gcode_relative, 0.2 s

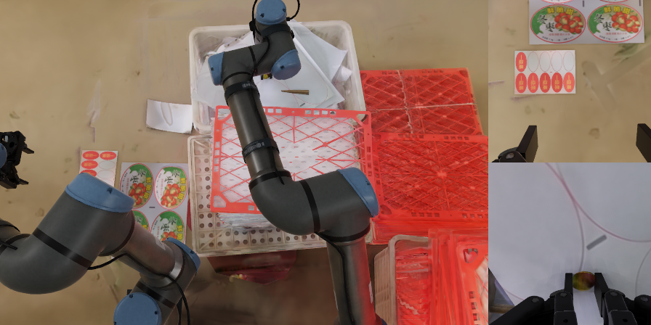R 770 74 317, 0 0 -100, 36 -93 0, 22. L 306 657 322, 6 -25 -97, -97 -23 0, 87. Camera 49 -41 1588, 32 8 -94, 25 -97 0

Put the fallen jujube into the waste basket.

T1 G91 G1 X0.1 Y0.3 Z0.0 A0.0 B0.1 C-0.2 S38.3
T2 G91 G1 X0.0 Y0.0 Z0.0 A0.0 B0.0 C0.0 S87.4
